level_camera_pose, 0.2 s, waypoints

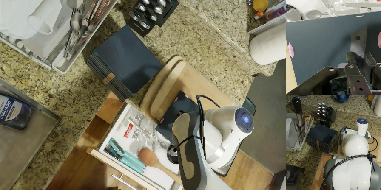R 495 886 63, -1 100 1, -73 -1 69, 17. Camera 1000, 36 92 18, 93 -36 0
R624722266499600501427499569017

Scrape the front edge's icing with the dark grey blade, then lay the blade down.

R646732286500600500427500568000
